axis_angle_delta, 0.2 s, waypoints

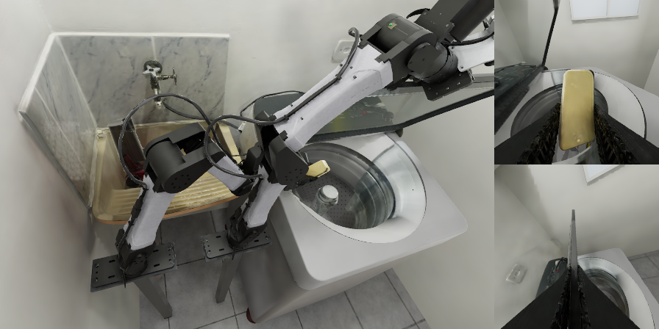R 40 -555 709, 11 -95 -31, -92 2 -40, 10. L 91 -388 363, -20 -98 -1, -97 20 -12, 45. Camera -255 15 904, 58 -30 -76, -29 -94 15

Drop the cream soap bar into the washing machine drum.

right position: -0.4 -0.7 -0.5; rotation: 0.35 -0.08 -0.93 1.5; gripper: 0.0
left position: 0.7 -3.4 0.5; rotation: -0.05 -0.13 0.99 3.5; gripper: 3.3
